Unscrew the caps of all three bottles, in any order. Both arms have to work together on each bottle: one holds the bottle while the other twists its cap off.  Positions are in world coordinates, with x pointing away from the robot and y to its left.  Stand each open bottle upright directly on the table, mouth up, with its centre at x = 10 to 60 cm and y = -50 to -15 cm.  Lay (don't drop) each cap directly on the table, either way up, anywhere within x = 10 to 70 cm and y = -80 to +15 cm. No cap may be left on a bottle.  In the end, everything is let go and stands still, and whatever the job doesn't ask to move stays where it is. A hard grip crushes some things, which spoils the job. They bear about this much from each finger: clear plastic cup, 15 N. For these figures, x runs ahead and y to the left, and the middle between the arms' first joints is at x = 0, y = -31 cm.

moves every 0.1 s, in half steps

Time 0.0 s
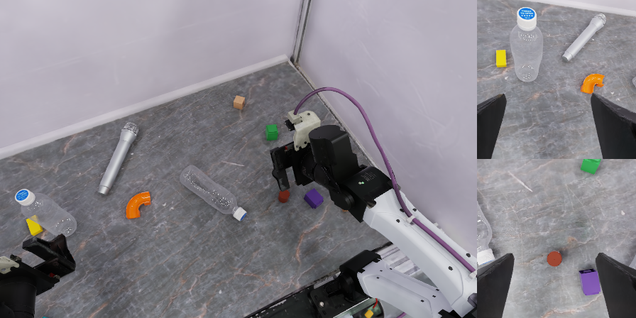C560 R529667345463560571588500547085 L405646289464528589590483541086

R491498496491504505500 L493512506503500504500
R481498493483506508500 L487524509506500507500
R468494487474510514500 L479538517511500514500
R456480486468514520500 L470536521517500519500
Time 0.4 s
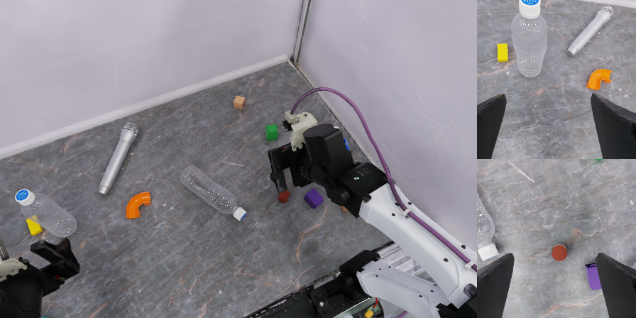C560 R528669343464567566590504544085 L404654289463529588590486542086

R450470485467518524495 L468526527524502524500
R448470484462520524495 L469514529527502526500
R448476480459522525492 L471502528531504528500
R451480477458522524495 L473494525533504529500
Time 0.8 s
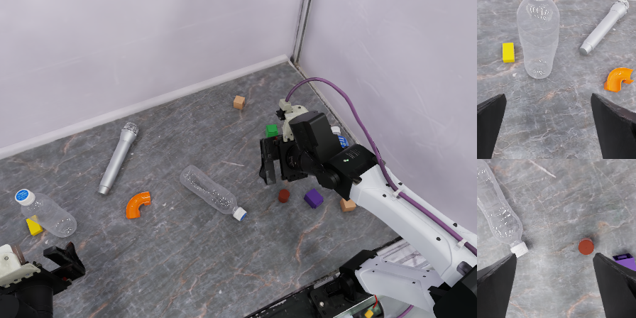C560 R520667342463574556592520535078 L400666291461524589590491542086

R464482479469518519500 L480478519531504523500
R465480481470516517495 L483472517529504523500
R466480482473516516495 L485464517529504523500
R465478486474514514500 L483476512526502521500
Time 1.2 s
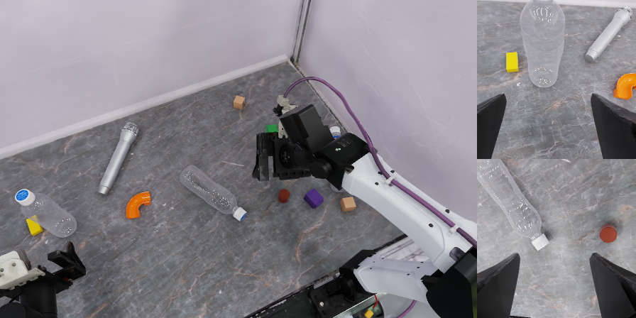C560 R516666339462579548592530524072 L397669293460515590591495541086

R472480489481512511500 L487480509518502517500
R476482489484510510500 L490472507519502516500
R477482492484510510500 L490466507519502516500
R475480493484510510500 L491478505517502515500
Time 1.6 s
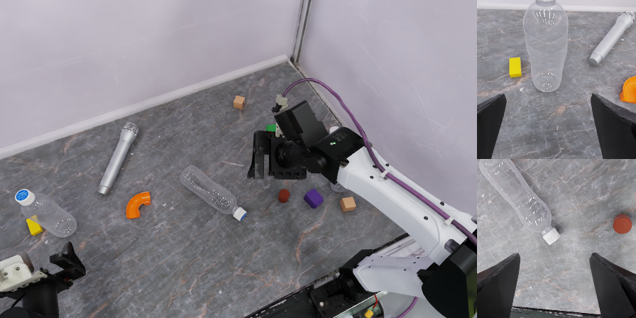C560 R513666337461582543592535517072 L396670293460510591591497541086

R472478494484508510500 L490488502514502513500
R473478492484508510500 L490488502514502513500
R477480492487508509500 L492478503514502513500
R483482494492506507500 L496472505514502513500
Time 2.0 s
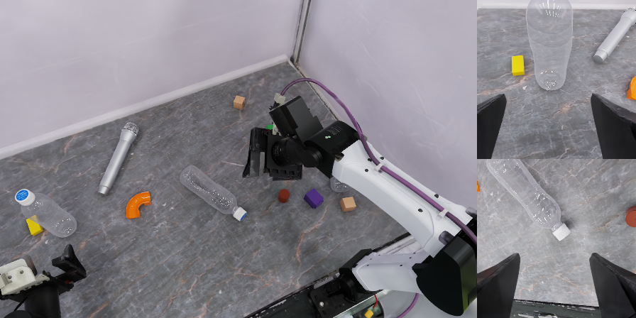C560 R511665337460583539592538512072 L395673292459508591591499541086

R486484496496504505500 L497468505513502510500
R489484499 L498472504511502510500
R490484502 L499478502508502506500
R492484503 L499482502506502505500
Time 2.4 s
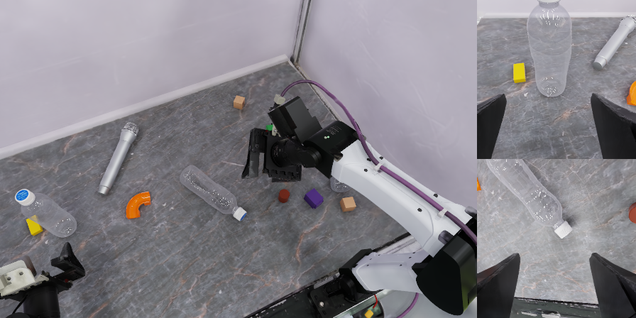C560 R510665336460584537591539510072 L395671293460504591591500541086

R492482503 L499486502505502504500
R492484503 L498490499
R493490501 L500494500
hold
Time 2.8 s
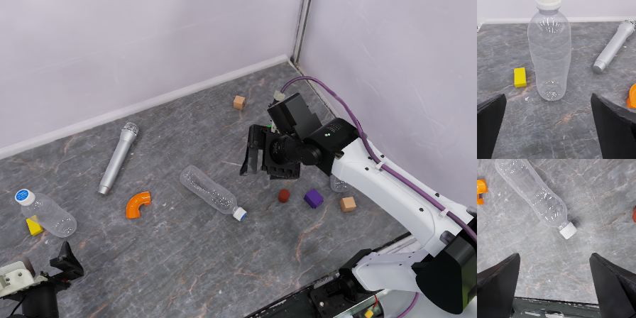C560 R509663337459583538591541510072 L395670293460502592592501540086

hold
hold
hold
hold
L491512524
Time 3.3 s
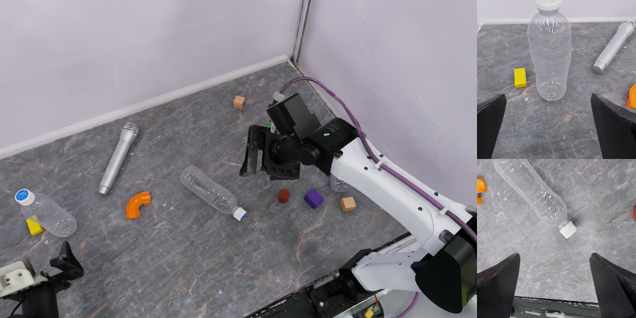C560 R509663336459583538591540509072 L395669293460501592592501540086

L481526551
L482526553
L474516570505500503500
L468478578519498507500
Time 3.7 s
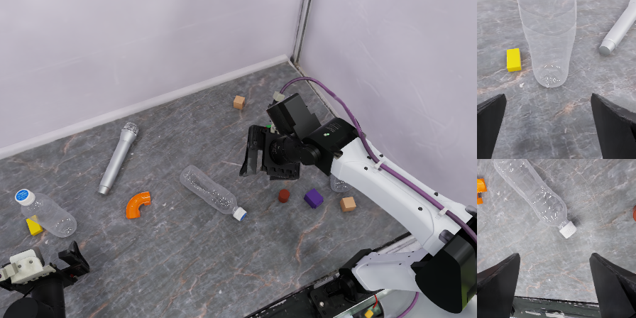C560 R509663336459583538591540509072 L392681298460511591592501540086

L461470592524498509500
L462488590519498507500
L473482562517498506500
L477480558515498505500
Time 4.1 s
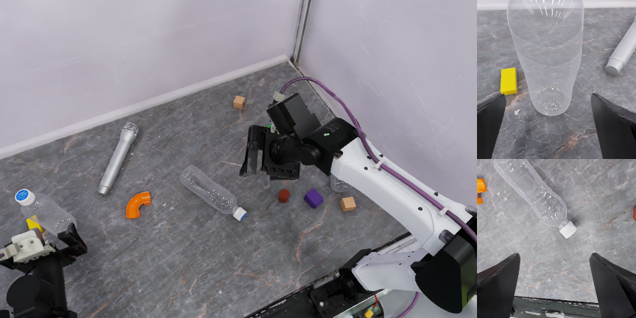C560 R509663336459583538591540509072 L388684309460507591592501540086

L480482552514498504500
L480490552509498504500
L482500549505500503500
L486498540505500503500
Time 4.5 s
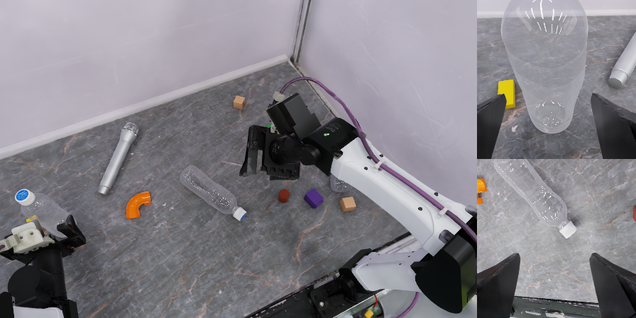C560 R509663336459583538591540509072 L385684314460504592592501540086

L487496538505500503500
L487496533505498503500
L488496530505498503500
L488494530505498503500
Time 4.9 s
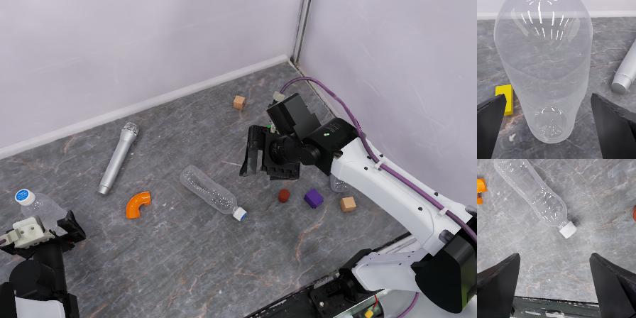C560 R509663336459583538591540509072 L384685317460504592592501540086

L488496530
L488496530
L492494527
L494494522504500502495
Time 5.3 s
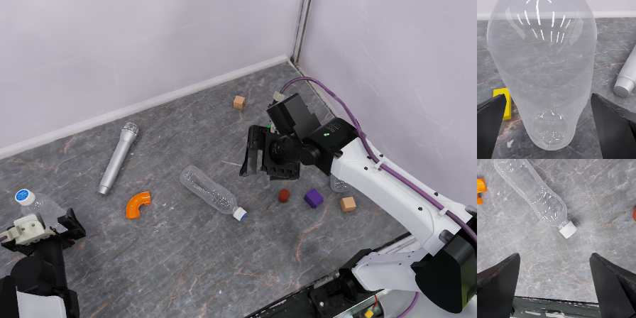C560 R509663336459583538591540509072 L383686319460504592592501540085

L493490519505500503495
L494490517505500503490
L494490517504498502490
L494490517504498502490
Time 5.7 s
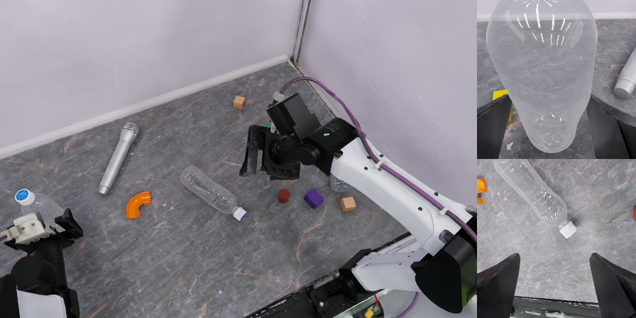C560 R509663336459583538591540509072 L383686320460502592592501540073

L496492514504498502490
L498500508500500500490
L501506503498500499490
L500502500500500500490
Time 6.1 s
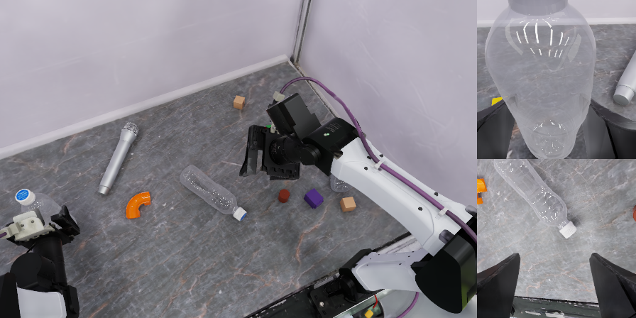C560 R509663336459583538591540509072 L382685321460501592592501540060

L500502500500500500490
L500502500500500500490
L500502500500500500490
L500502500498500499490
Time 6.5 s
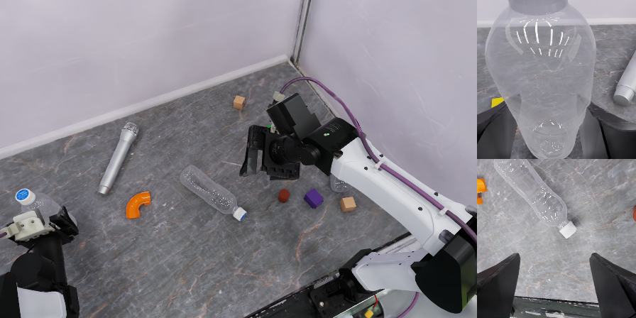C560 R509663336459583538591540509072 L382685321460501592592501540055

L500502500498498499495
L500502500498500499495
L500502500498500499495
L498502499499500497505
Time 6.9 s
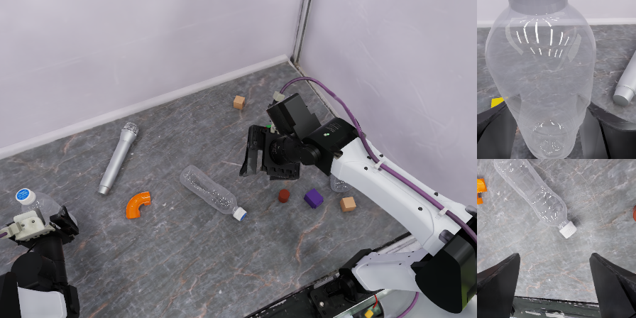C560 R509663336459583537591540509072 L383685321460501592592501540055

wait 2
R486492491496504505500 L501488498
R472484485490506507500 L501476498
R453470473481512511500 L503458499500500500500
R443464467474516512500 L505440498
R438468458465520512500 L527432499504504511500
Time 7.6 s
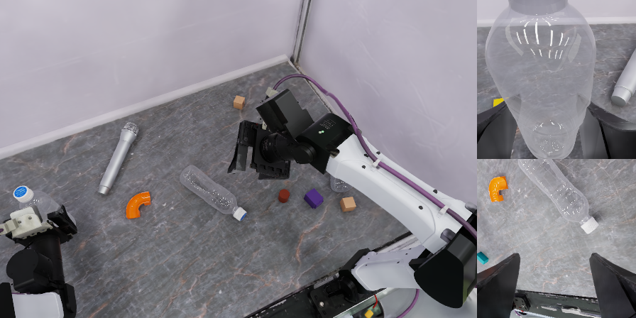C560 R503658334455581536589546507072 L383683321460504592592501540055

R440472450459524512500 L548432501504510520500
R461486460466520506500 L547454500502508519500
R469488463469520505500 L558474494499510522500
R471490467470520503500 L567488485497510525500
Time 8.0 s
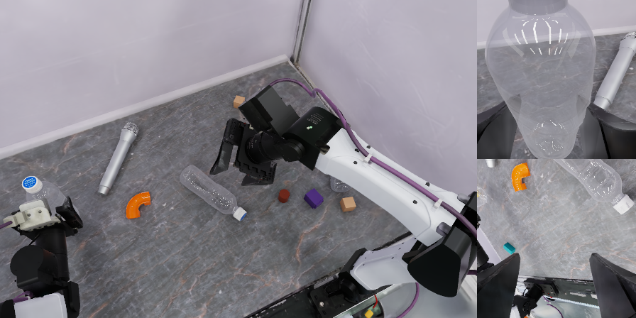C560 R493651328451582529585553493072 L391675323466499594594509534055

R467490467472518502500 L577490483496512527500
R463488467472516502500 L584478486501514531500
R463488465472516502500 L581462487505512531500
R464488468472516502500 L579458486508512530500
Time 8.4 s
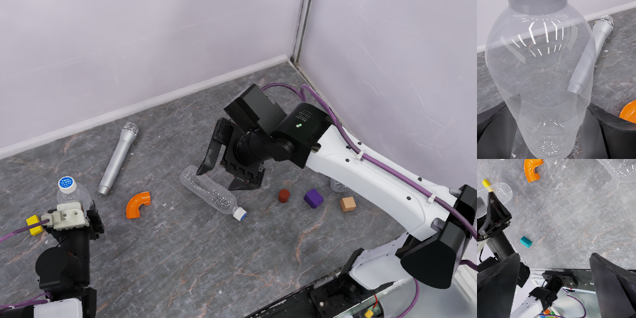C560 R486647324449583524582555484072 L406676323476501597595521523055

R461486466470518503500 L582460485508512530500
R459486465470518503500 L581462483509512528500
R459486465468518503500 L579466482508510526500
R459488465468520503500 L580468480509510528500
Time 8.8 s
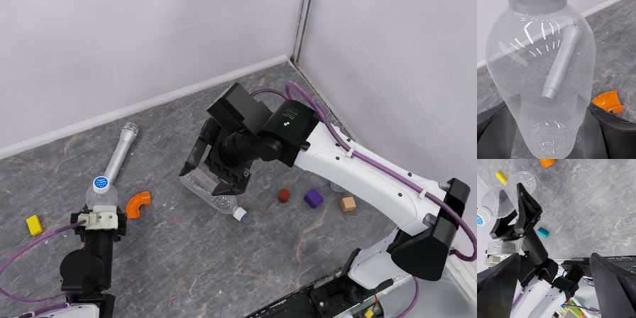C560 R479643321446582520578557474072 L419674323486499599594532514055

R461488466466520502500 L578466479509512528500
R463488467466520502500 L575470478509512528500
R465496470469518501500 L569472480509510528500
R470506475472516498500 L559472482510508527500
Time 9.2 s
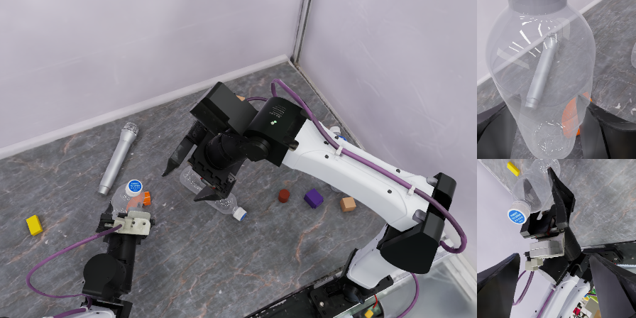C560 R471639316443581513572557461072 L435672322497498600589546504055

R476514480475514497500 L550474484509506524500
R479516484479512497500 L537474487509504519500
R487514490484510497500 L520476490509502513500
R486518493488508497500 L513476491509500509500
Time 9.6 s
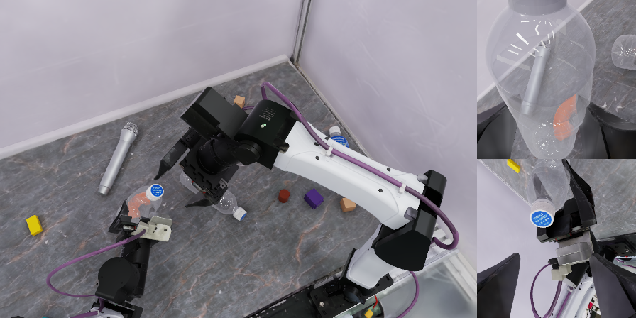C560 R468639314444582510570554453072 L442672321502498600584554500055

R484522497491506496500 L510476493508500506500
R483526499493504497500 L510476493508500506500
R482526500493504497500 L511476494509502504500
R484524501495504497500 L509476495509502504500
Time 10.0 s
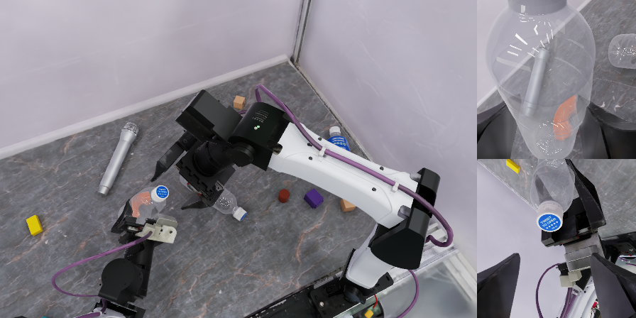C560 R466641314444582509570553451072 L444672321503498600582557499055

R484528501495502497500 L511476496509502504500
R483530499495502497500 L512476497507502503500
R489530499495502496500 L511476496508500502500
R494530499494502495500 L505476498509500500500
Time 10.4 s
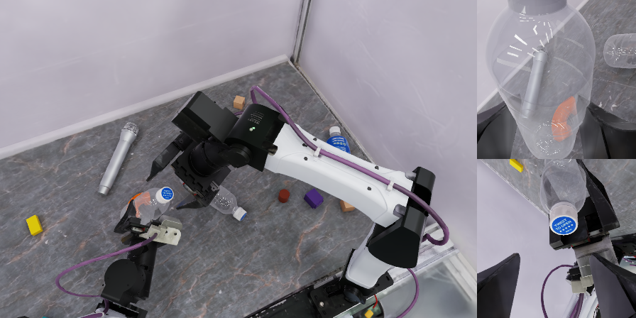C560 R464641314443581509569554451072 L446672320505498600580559497055

R499530497494502493500 L499476497510498498500
R501530498494502493500 L498476499508498497500
R501530498494502493500 L498476499508498497500
R501530498494502493500 L498476499508498497500
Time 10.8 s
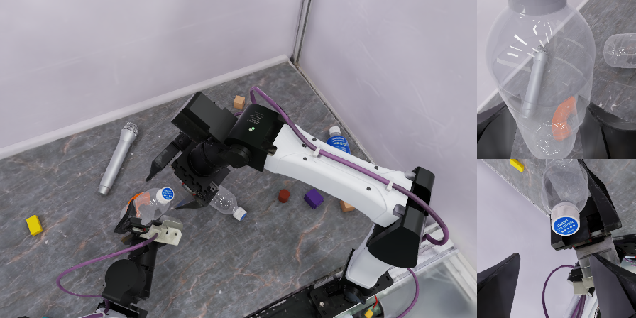C560 R463642314443581509568554451072 L446672320505498600580559497055

R501530498494502493500 L498476499508498497500
R501522498496500494500 L498478499508500497500
R501510498 L500480500507500499500
L500488500
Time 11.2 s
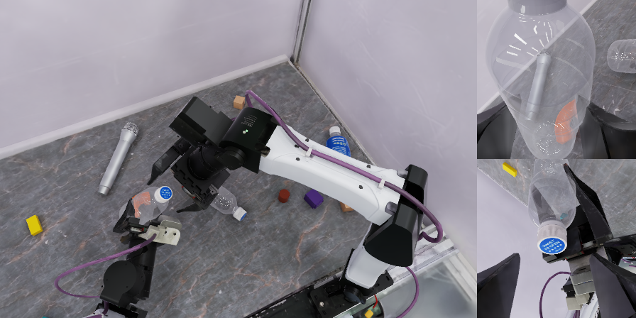C560 R463645314445583508570550449072 L446669320504495600581559500055

R503496499 L500494500
R503496499
R503496499
R503496499
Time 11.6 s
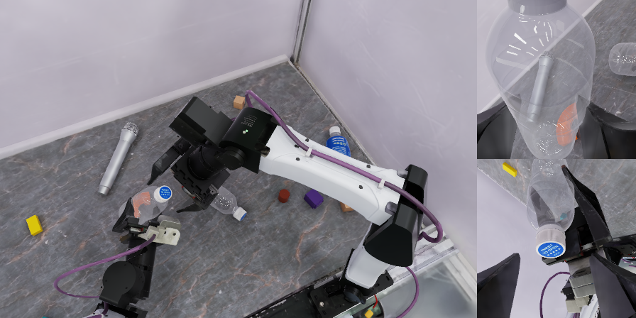C560 R463645314445583508570550449072 L446668320504494600581559500055

R503496499
R503496499
R503496499
R503496499
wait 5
R500496500
R500496500
R500496500
R489502499
R479508501
R473512501
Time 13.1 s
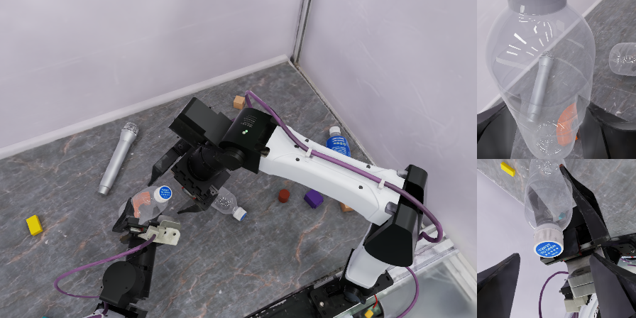C560 R463646313446584507570550449072 L446668320504494600581559500055

R470514503
R472514507501502503495
R476508509501504503495
R481504509501504503489
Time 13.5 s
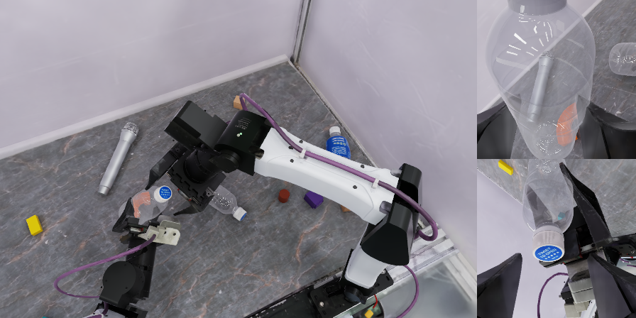C560 R462647312446584506571550450068 L446668320504494600581559500055

R483504508501504503489
R483504508501504503489
R485504508501504503489
R485504508501502503489
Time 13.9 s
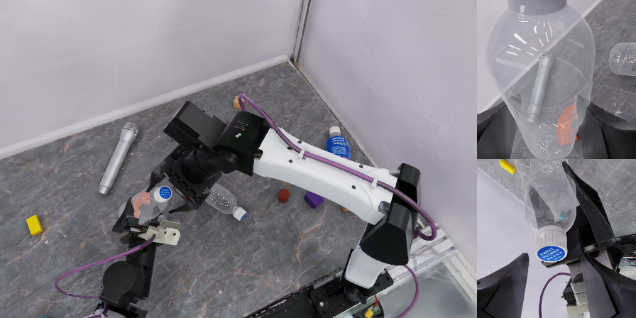C560 R461647312445583506570550450051 L446668320504494600581559500055

R490504507502502501489
R495502506502502501489
R498498504502502501489
R501496503500500500489
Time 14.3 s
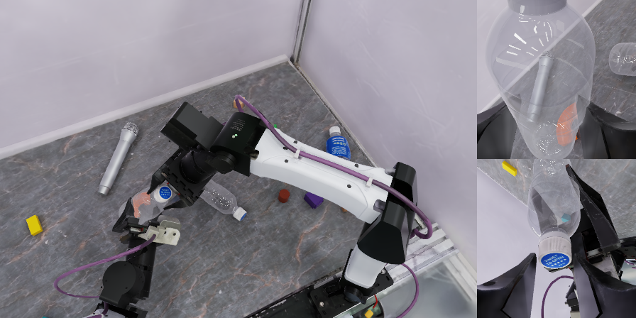C560 R459648313445583507570551449036 L446668320504494600581559500055

R502498501500500500489
R503498499500500500489
R503500499500500500489
R503500499500500500489
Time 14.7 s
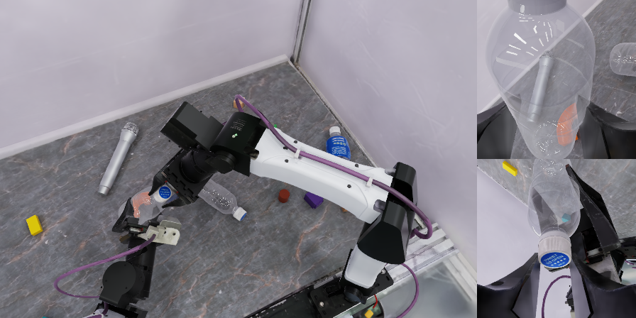C560 R459647313445583507570551449029 L446668320504494600581559501055

R502500501500500500495
R502500501500500500495
R503498499510486498495
R504498500520472496505
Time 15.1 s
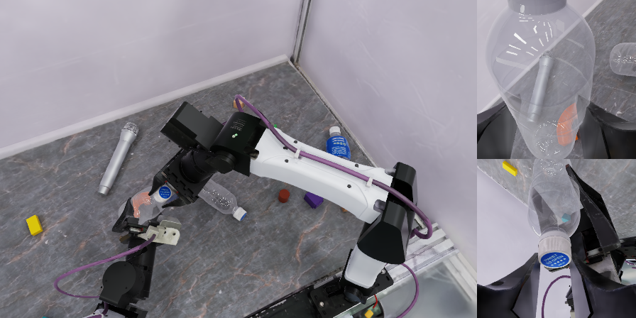C560 R459647313445583507570551449029 L446668320504494600581559501055

R504496500547434493500
R503498499570400488500
R503498499587374488500
R504498500597362486500 L502504501
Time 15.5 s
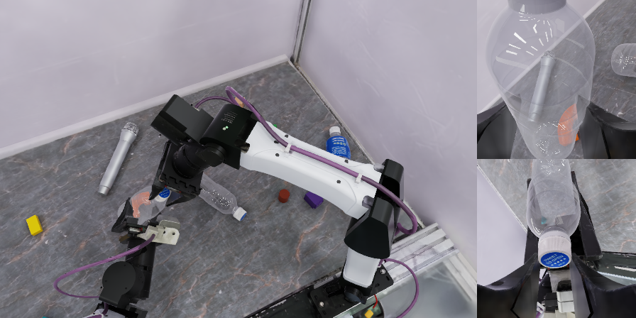C560 R459647313446584507584554497029 L445668320503493600581559502055

R504498500603354489500 L504506500
R503498499604352489500 L504506500
R502494501586374492500 L504506500
R502492501570400493500 L504506500
